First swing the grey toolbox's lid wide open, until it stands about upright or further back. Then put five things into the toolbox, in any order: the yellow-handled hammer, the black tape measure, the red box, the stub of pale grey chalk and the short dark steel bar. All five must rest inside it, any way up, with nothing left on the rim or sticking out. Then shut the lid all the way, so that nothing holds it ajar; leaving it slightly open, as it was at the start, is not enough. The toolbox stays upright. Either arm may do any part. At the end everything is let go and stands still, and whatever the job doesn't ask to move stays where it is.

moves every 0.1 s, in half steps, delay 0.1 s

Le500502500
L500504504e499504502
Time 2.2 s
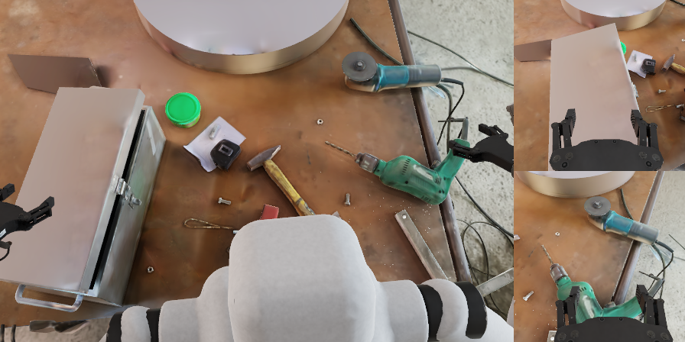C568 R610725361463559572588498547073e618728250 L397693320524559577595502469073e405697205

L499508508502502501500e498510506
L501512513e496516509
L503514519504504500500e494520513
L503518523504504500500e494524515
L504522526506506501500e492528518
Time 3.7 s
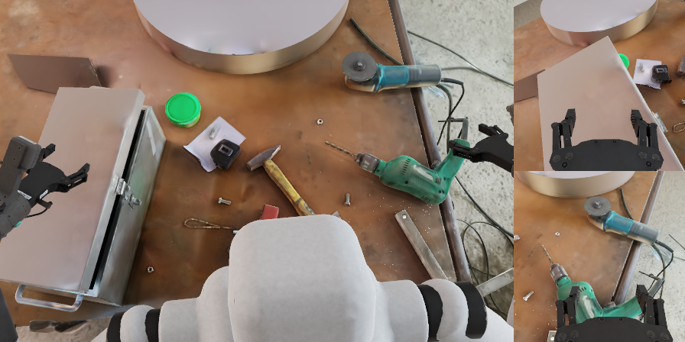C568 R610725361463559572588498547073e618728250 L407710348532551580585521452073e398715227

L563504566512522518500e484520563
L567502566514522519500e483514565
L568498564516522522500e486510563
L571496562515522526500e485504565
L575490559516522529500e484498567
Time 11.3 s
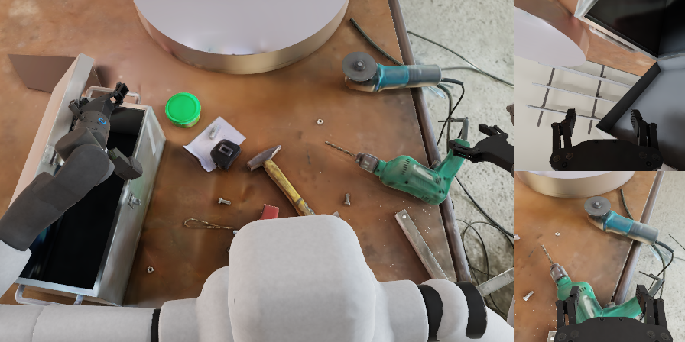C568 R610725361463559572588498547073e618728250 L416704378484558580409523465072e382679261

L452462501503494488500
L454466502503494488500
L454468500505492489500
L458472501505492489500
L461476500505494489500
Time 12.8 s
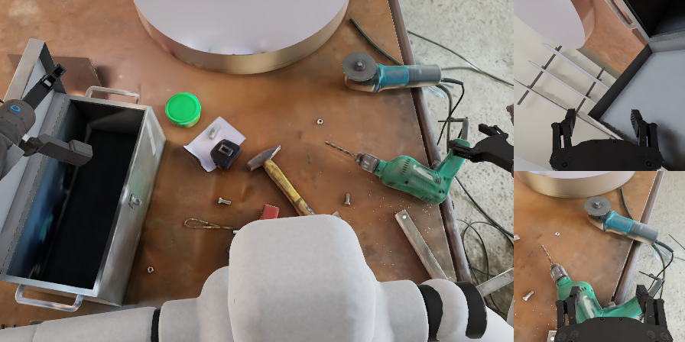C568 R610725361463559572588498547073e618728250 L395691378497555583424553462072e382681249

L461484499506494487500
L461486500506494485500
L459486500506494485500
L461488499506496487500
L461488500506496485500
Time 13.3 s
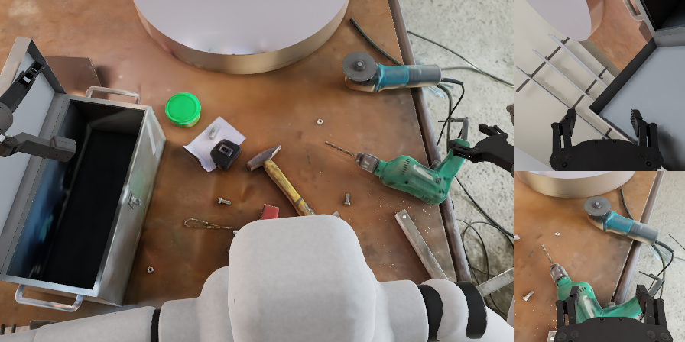C568 R610725361463559572588498547073e618728250 L388689378502551586432564464072e382681247

L461490500507494483500
L459490500505494483500
L461492499505496485500
L470494500504496491500
L478496499502496494500
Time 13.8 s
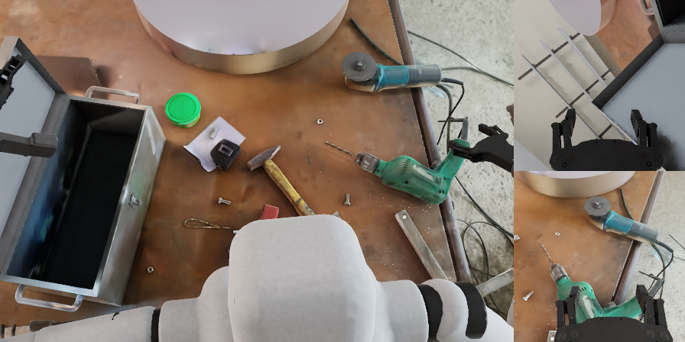C568 R610725361463559572588498547073e618728250 L381686379507546588442574466072e382682245

L506484496
L528472495500500500500
L546458500502508501483
L548454505501510503483
L533460510501510503484
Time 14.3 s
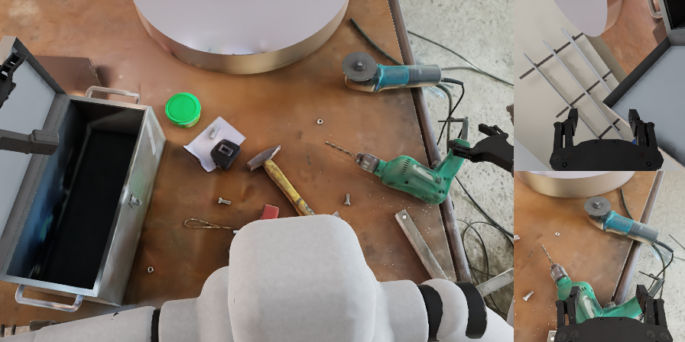C568 R610725361463559572588498547073e618728250 L388679378510547588441574467056e382681247

L520468513501510503492
L504484511
L502492505
hold
hold
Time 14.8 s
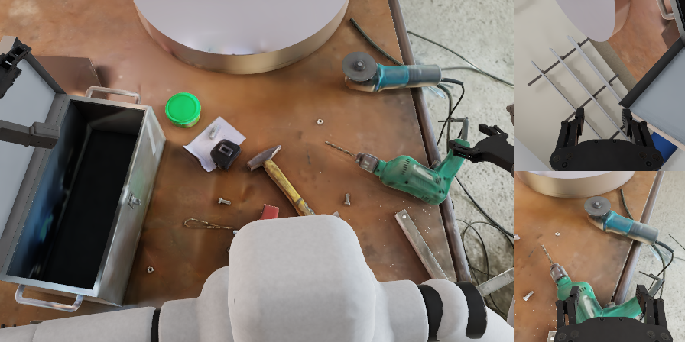C568 R610725361463559572588498547073e618728250 L390676380513547588439573470050e382680252

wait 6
L505502504498500499500e499498506
L521514518494502498500e499494522
L545532537488506497500e498488540
L569554552483510495500e500484561
L593572562476512494500e503480578
L612594564470512494500e510480592
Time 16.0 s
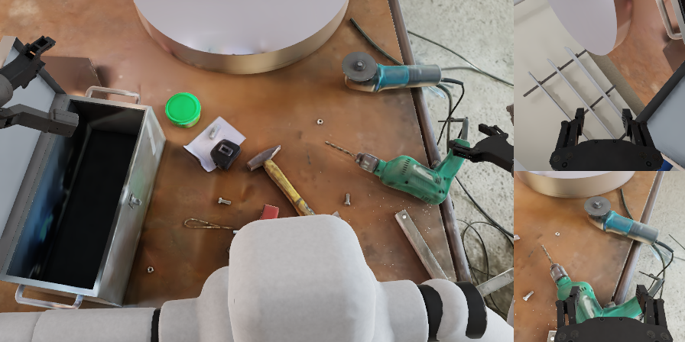C568 R610725361463559572588498547073e618728250 L403685390519555581441572465050e383677263

L635610561467512495500e520480605
L650628552462514497500e530484616
L662640538458514501500e544488624
L670650519455514502500e559494626
L678656497454514506500e573500623
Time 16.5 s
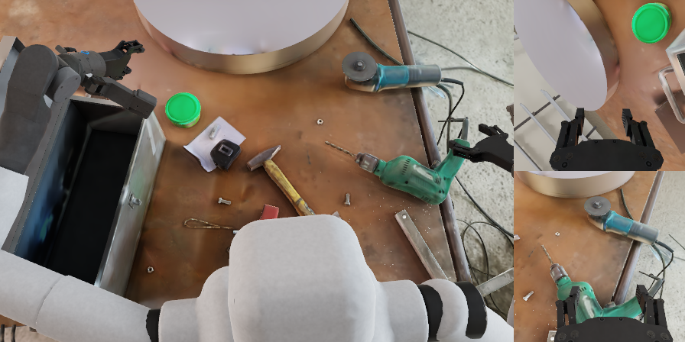C568 R610725361463559572588498547073e618728250 L442715401529578556438560449050e392674291

L672658474454514511500e585506615
L669654453455514513500e595512607
L657648435458512517500e601518594
L646638419462512518500e605522580
L630624410466512518500e607526566
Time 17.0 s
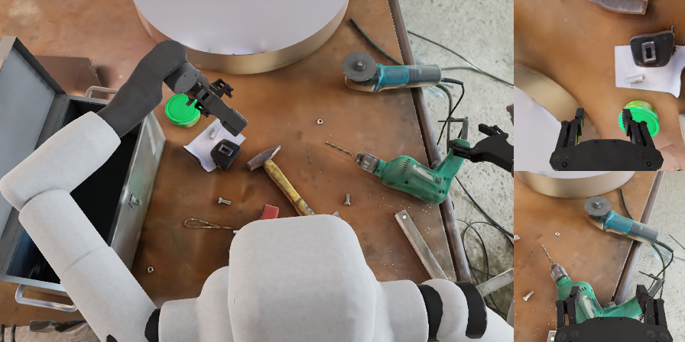C568 R610725361463559572588498547073e618728250 L484752389522595520427530438050e415676316

L612606407470512520500e601526553
L594590408472510519500e596524540
L578574416478508516500e584522528
L559558430485508515500e568518519
L541540446489506510500e550514511
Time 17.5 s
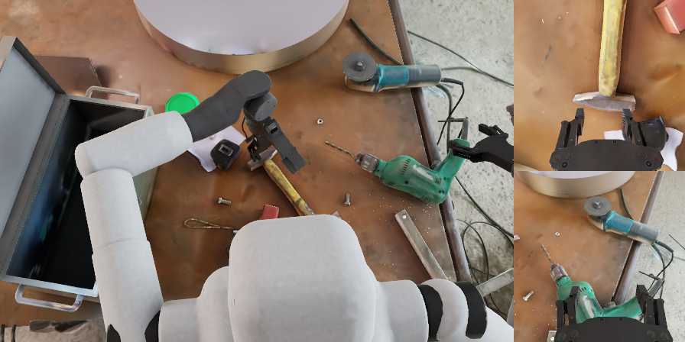C568 R610725361463559572588498547073e618728250 L507772368508600497420505441050e436681327

L523526466493504506500e528510506
L506514487e510506502
L500506496
L496504498
L496504498
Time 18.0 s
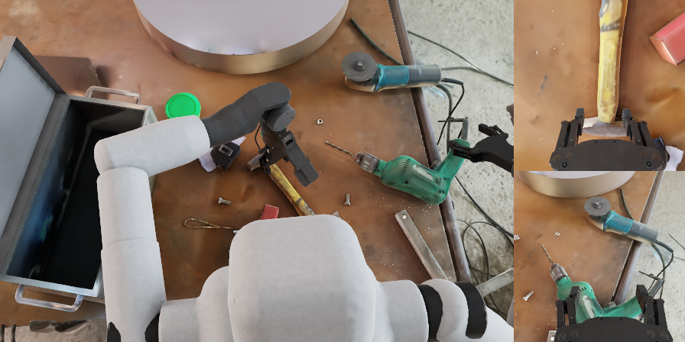C568 R610725361463559572588498547073e618728250 L510775364506600494419502442050e442682328

L496504498
L498504499
L499504497
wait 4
L498512499
L497524501
L496530500
L497528501e510494502
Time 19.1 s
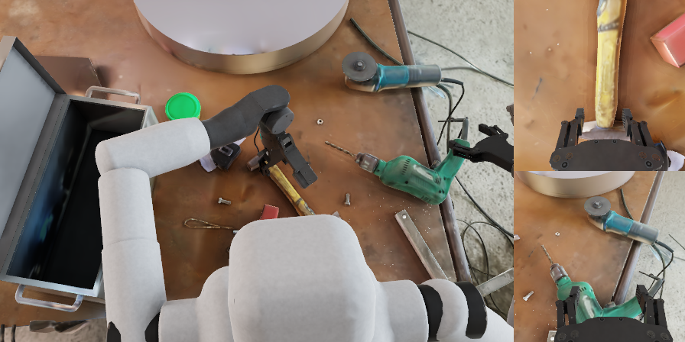C568 R610725361463559572588498547073e618728250 L510779364506600494419501442050e443684328

L500528500e514492502
L498526506
L498516504
L500512500500500500490
L501508503501500498490
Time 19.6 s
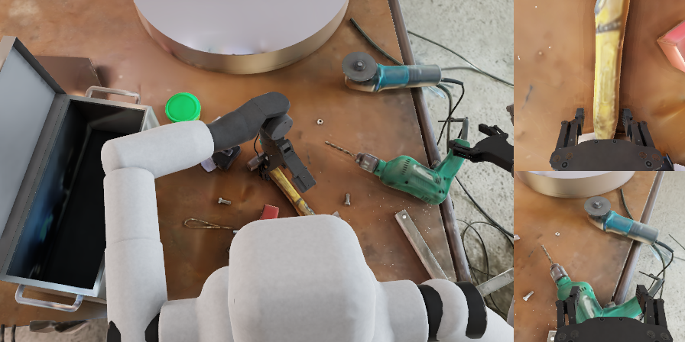C568 R610725361463559572588498547073e618728250 L510784363506600494419501442047e444684328

L501506503500502500460
L499502502500500500460e506492501
L501500503500500500469e504490502
L499500502502500501469
L499500502502500501469
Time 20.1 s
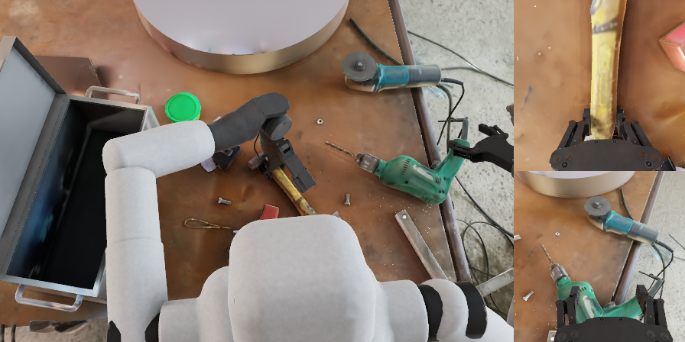C568 R610725361463559572588498547073e618728250 L510785363506600494419501442032e444683328

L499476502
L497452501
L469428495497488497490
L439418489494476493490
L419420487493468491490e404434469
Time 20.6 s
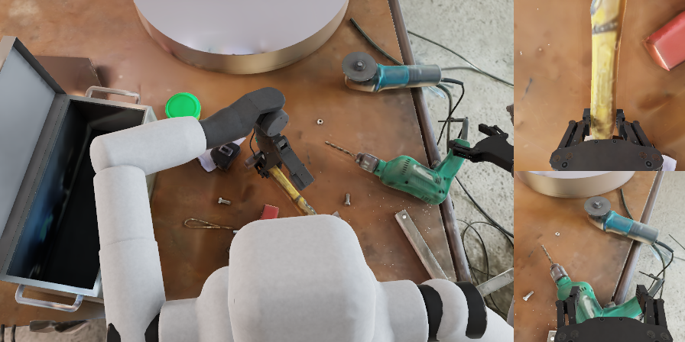C568 R610725361463559572588498547073e618728250 L503774361507599491424500435032e436677326

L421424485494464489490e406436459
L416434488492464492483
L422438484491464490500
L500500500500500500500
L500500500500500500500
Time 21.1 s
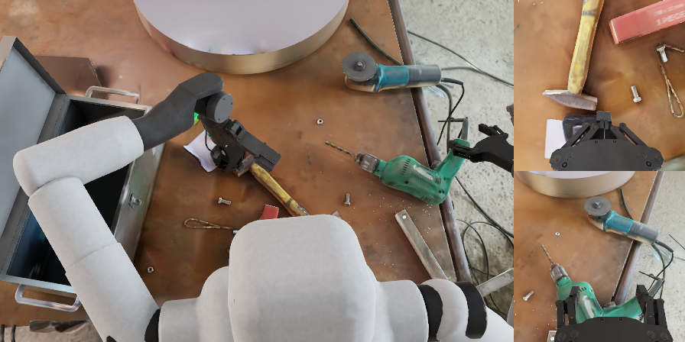C568 R610725361463559572588498547073e618728250 L489762357517598488441500420000e417668318

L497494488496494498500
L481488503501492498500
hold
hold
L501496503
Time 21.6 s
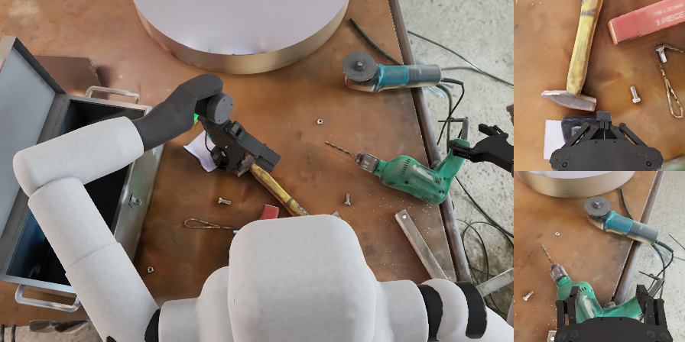C568 R610725361463559572588498547073e618728250 L487761357518598488443500418000e417668318

L501496503
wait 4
L500498500500500500540
L500496500500500500540
L500498500500500500540
L500500500498500499521e506490501
L500500500498500499508e506490502
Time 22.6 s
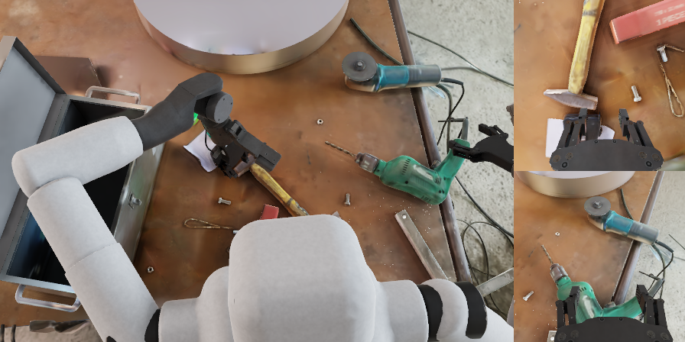C568 R610725361463559572588498547073e618728250 L488760356519597487443500418048e417668317

L497500503
hold
hold
hold
L507510503501504503500e510506507
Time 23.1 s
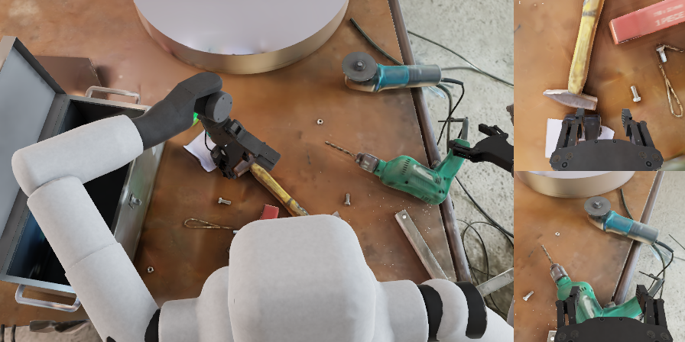C568 R610725361463559572588498547073e618728250 L487761357518598488443500418049e419669319

L525532513506514507500e530530522
L549556517509526508500e550558535
L571566513509530508500e560576537
L574562506507526505500e560576528
L557544499504516500500e541554516
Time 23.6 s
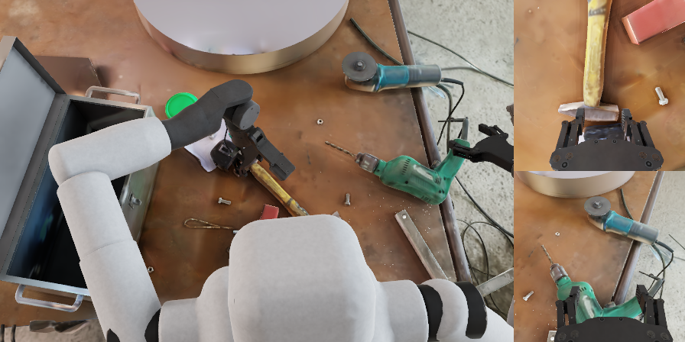C568 R610725361463559572588498547073e618728250 L498772362508599494428502431049e427677324

L526520496e517524505
L508504497
L502500501
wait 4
L500512500
L500524500
